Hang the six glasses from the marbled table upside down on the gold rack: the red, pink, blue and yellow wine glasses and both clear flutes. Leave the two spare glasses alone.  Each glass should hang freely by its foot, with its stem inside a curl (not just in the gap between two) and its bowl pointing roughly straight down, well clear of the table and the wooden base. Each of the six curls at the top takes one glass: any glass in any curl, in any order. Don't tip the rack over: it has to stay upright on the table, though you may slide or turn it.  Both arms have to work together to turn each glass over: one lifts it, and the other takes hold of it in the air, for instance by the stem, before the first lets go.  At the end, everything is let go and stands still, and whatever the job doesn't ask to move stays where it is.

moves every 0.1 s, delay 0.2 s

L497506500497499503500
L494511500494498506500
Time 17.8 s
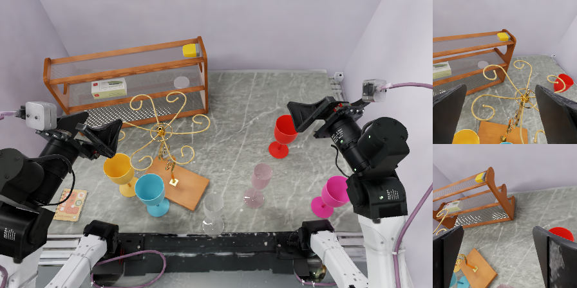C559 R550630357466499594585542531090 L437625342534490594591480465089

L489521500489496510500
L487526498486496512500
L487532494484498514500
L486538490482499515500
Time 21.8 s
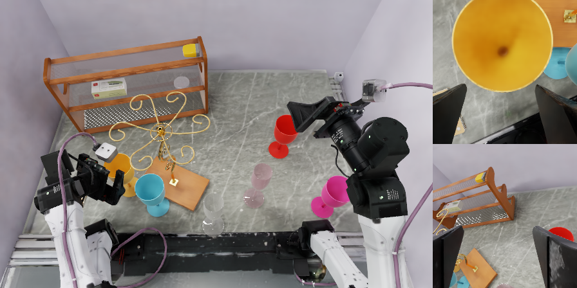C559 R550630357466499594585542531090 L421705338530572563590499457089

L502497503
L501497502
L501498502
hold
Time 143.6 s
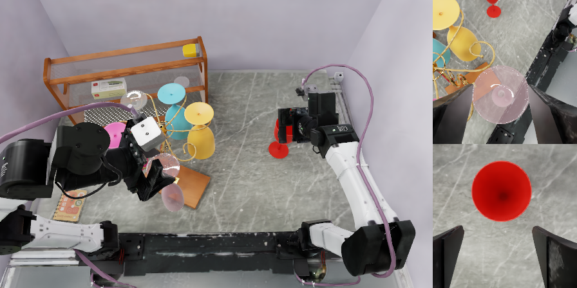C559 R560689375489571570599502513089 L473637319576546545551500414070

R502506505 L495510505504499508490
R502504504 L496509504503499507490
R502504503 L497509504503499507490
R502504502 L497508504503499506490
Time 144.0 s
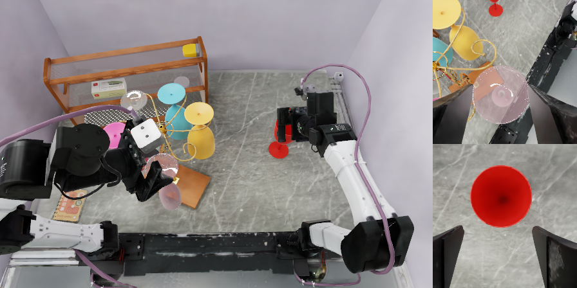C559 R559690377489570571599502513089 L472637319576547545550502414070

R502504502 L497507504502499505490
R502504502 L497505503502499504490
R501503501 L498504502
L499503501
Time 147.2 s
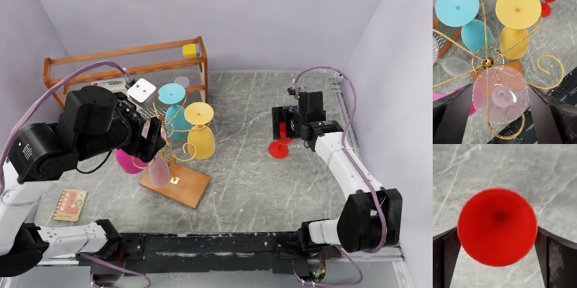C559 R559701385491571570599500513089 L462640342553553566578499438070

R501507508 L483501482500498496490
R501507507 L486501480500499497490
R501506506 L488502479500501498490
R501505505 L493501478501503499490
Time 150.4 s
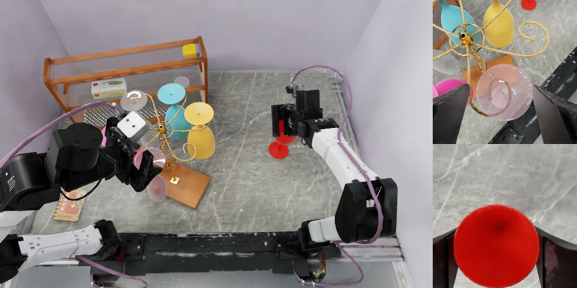C559 R559702389491571570599500513082 L461647331563547562570500429082

R494440486504508521490 L520465510490492482500
R494445481504510526490 L523473512487492479500
R492451480504510528490 L526477513486492476508
R489456481503510529490 L529476514486492474508
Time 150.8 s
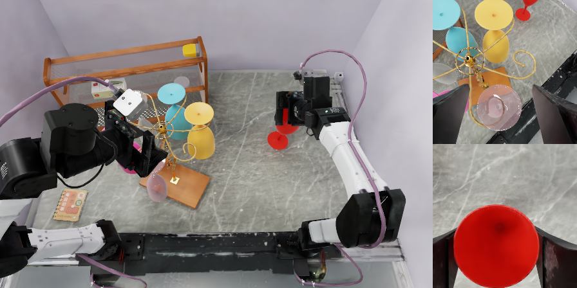C559 R558686389487567574599509509082 L465635334564542564573491432082

R487455483504509530490 L531476514487493472506
R487453485505509530490 L532477515487493472500
R489450486507509530490 L531478517487493471500
R489448487509508530490 L531482519486493472500
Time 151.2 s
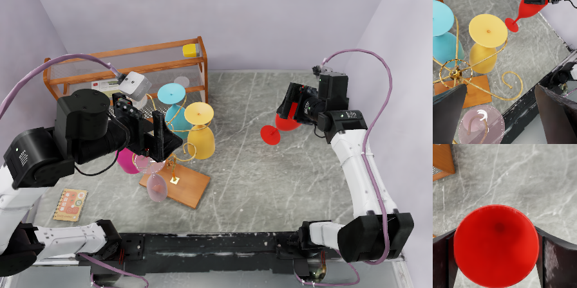C559 R556673384479559578593536498082 L474632340566538565575466443089

R489449487509508530490 L530482519486494472500
R490450488508508530490 L529479519486494472500
R490451489508508530490 L528477519487494471500
R491451490509508530490 L527477519487494471500
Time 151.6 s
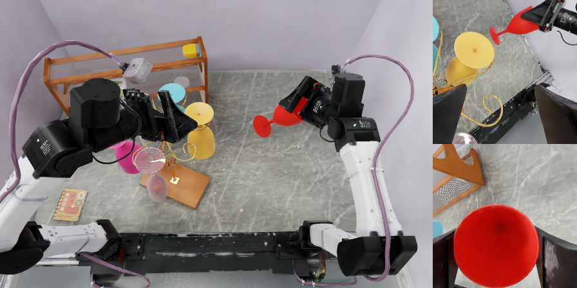C559 R554662379474549583581558491082 L481629346569531566569444454089

R492450490509507529490 L526477520488495471500
R493449489510507529490 L526477521488495471500
R494450489509507529490 L525477522488495471500
R494450490509507529490 L525477521488495471500
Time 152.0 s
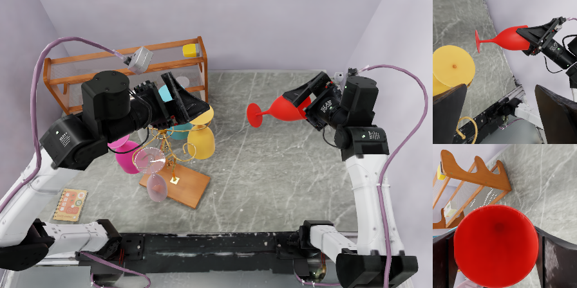C559 R552652376471540587566574488082 L487626351570523567558427464089

R495449489510507530490 L524478522487496471500
R496447488511507530490 L523479523487496471500
R497445487511506530490 L523480525487495471500
R497446486511505530490 L523482525487496472500
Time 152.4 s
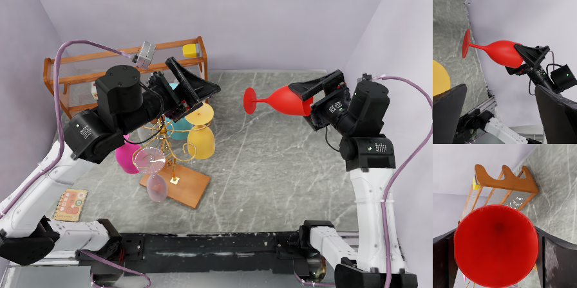C559 R551640372471526592541590487082 L495622359571514570539411478089

R498458491509504523490 L517484518490497478500
R497462492508502520490 L514486516491497480500
R497466493508501518490 L511488514493497482500
R497467493507501517490 L511489514493497483500
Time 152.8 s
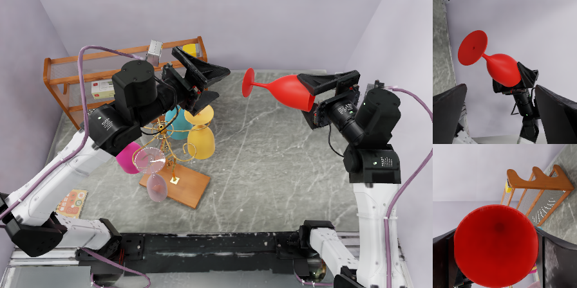C559 R550630368471515594521597491082 L501620364571508570523403488089

R497468492508501514490 L510493514494497486500
R494473492507499511490 L509494512494497488500
R492476493507498508490 L507495509496498490500
R491479494507498506490 L505495507496498491500
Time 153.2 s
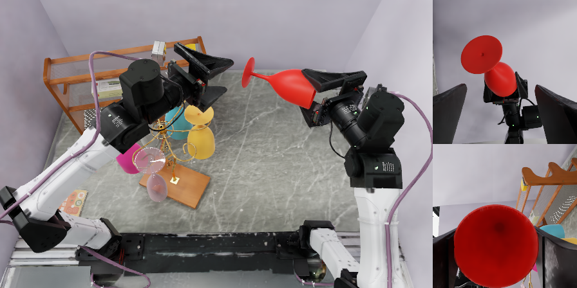C559 R550625367470509595507599492082 L504619368570503572511401494089

R491480494507497504490 L505496507497498492500
R492481494507497504490 L505497507496498493500
R493481494507498504490 L506498507496498494500
R494482495507498503490 L505499506497499495500
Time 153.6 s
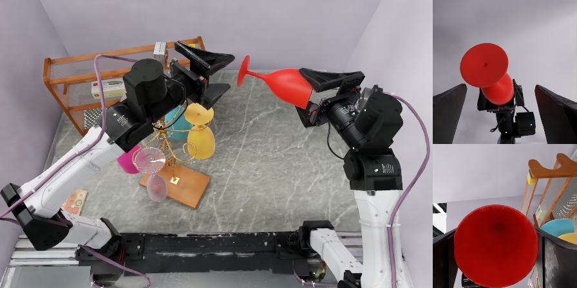C559 R547624366467508594503600493082 L505618369569501573504400497089

R496483495507499502490 L503498504498499496500
R499484497506500502490 L502497502499499496500
R500484498506500502490 L501497501499499497500
R500485498506500502490 L501498501
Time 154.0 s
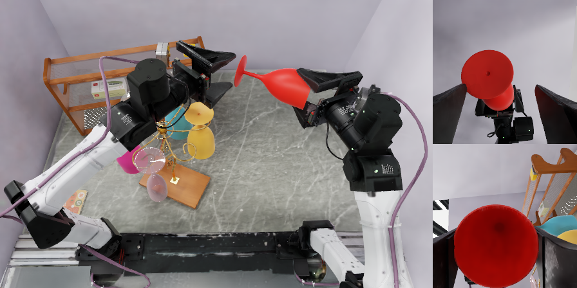C559 R545623365465507593501600494082 L506618371568500573502400499089

R500485498506500502490 L501498501
R500486498506500501490 L501498501
R500489497505500501490 L502499500
R500492498503500500490 L502499500
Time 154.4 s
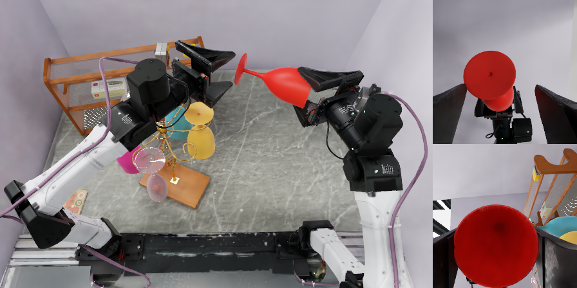C559 R545621365465504594500600496082 L506618371567500574500400499089

R500496498 L502500500
L502500499
R500503501 L501499498
R500505502 L500498498
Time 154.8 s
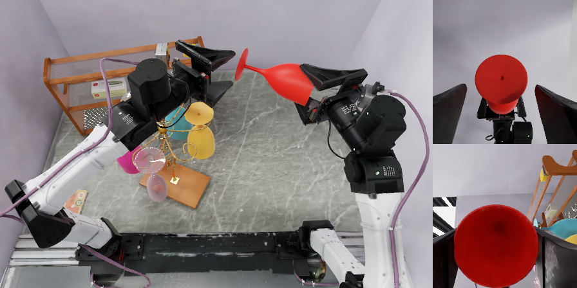C559 R545618364465500594500600500082 L506618372567500574500400500089

R500505502 L500498499
R500505502
R500504502
R500504502
R500504502
R500504501
R500504501
R500503501
R500503500
R500503500
R500503500
hold
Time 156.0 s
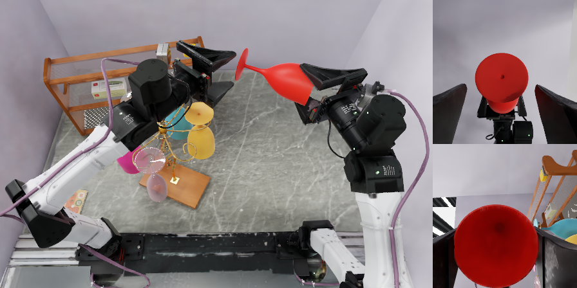C559 R545618364465500594500600499082 L507618371567500574500400500089

hold
hold
hold
hold
hold
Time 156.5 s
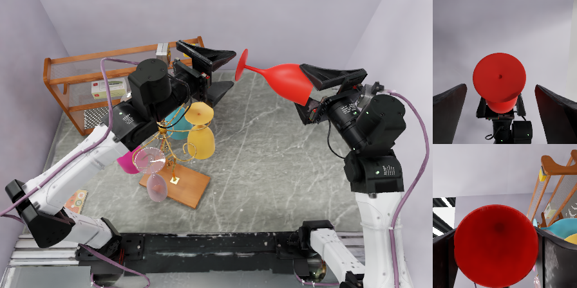C559 R545619364465501594500600499082 L506617371567500574500400500089

hold
R495500498500498501490
R491500496500496502490 L499500501
R488499495500495502490
R487498494500494503490 L499501502
R491496495500496503490 L499501502
R491496496500496502490 L499502502
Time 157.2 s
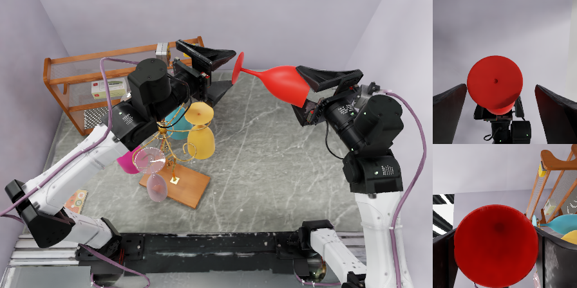C559 R543619363462502593500600498082 L506617371567499574499400500089

R490497495500495502490 L499502501
R491497495500496501490 L499501502
R492497496500495501490
R492497497500495501490
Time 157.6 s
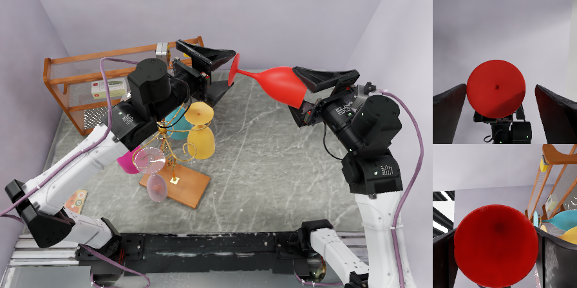C559 R541619362460501591499600498082 L506617371567499574499400500089

R495497498500497501490
R497497499501499501490
R498497499
R498497499
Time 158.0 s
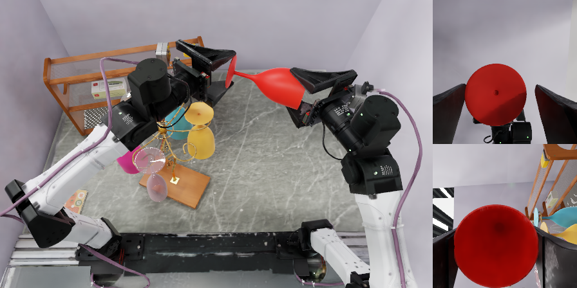C559 R540619362457502590499600498082 L506617371567499574499400500089

R499497499 L501501499500500500492
R499497499 L500501500500500500492
R498497499 L500501500500500500473
R498499499 L500500500500500500479
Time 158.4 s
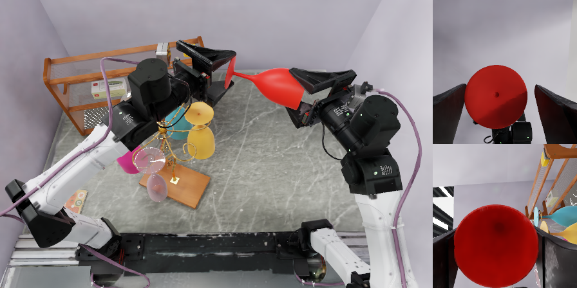C559 R539619362457501590498600498082 L507617371567500574500400500082

L500499500500500500485
L500499499500500499487
L500499499500500499487
L500499499500500499487
